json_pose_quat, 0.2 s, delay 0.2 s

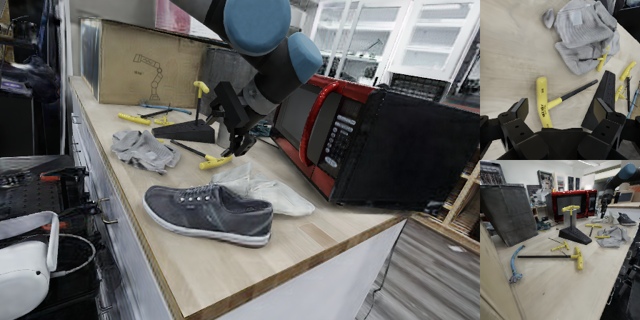R 575 -72 95, -11 63 -77, -17 75 64, 85. Camera 241 -575 289, 60 71 -37, 80 -57 19
{"arm": {"position": [0.575, -0.072, 0.095], "rotation": [0.025, 0.099, -0.936, -0.338], "gripper": 0.085}}

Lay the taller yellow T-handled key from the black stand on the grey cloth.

{"arm": {"position": [0.576, -0.084, 0.149], "rotation": [0.026, 0.098, -0.936, -0.338]}}
